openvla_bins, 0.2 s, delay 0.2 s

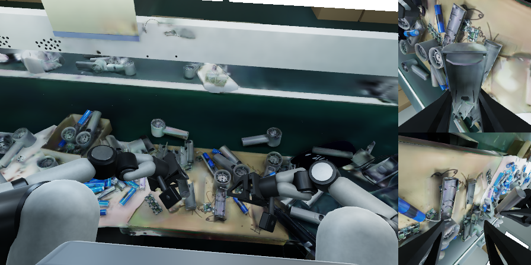R 106 181 733, -76 33 56, -65 -42 -64, 52. L -52 141 755, 57 40 71, -74 64 23, 32. Camera 758, 3 -68 -73

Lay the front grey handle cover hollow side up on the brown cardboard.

133 130 131 143 140 107 154 122 133 134 130 109 145 0
